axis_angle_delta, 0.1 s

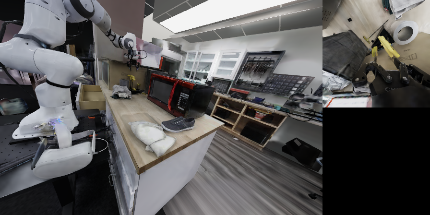R 433 -578 265, 19 -24 -95, 56 82 -10, 67. Camera -663 -128 317, 69 -62 -36, -60 -78 19

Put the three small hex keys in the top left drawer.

position: 1.0 -6.4 -4.5; rotation: 0.95 0.31 0.07 6.6; gripper: 6.8
